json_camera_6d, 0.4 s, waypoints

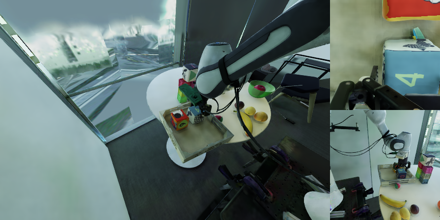R 183 12 611, 1 70 72, -39 -66 64, 87. Camera 516, -1 -69 -72
{"arm": {"position": [0.183, 0.012, 0.611], "rotation": [-0.920, 0.286, -0.269, -0.393, -0.656, 0.645], "gripper": 0.087}}

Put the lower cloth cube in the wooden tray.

{"arm": {"position": [0.189, -0.073, 0.507], "rotation": [-0.920, 0.287, -0.268, -0.393, -0.659, 0.642], "gripper": 0.087}}
